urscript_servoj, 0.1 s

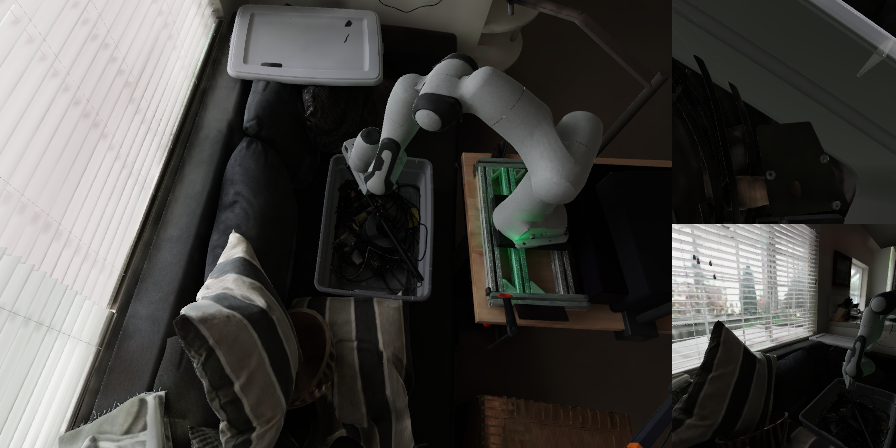R joints -27 69 -1 -107 -5 186 -7, 500 -255 176, 16 -9 -98, 48 -87 16, 78. Camera 502 634 1547, 4 -45 -89, -100 -7 -1
servoj([-0.4683, 1.1960, -0.0141, -1.8678, -0.0812, 3.2511, -0.1160])
rq_move(0)

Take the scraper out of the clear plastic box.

servoj([-0.4525, 1.3389, -0.0159, -1.6917, -0.0717, 3.2200, -0.1040])
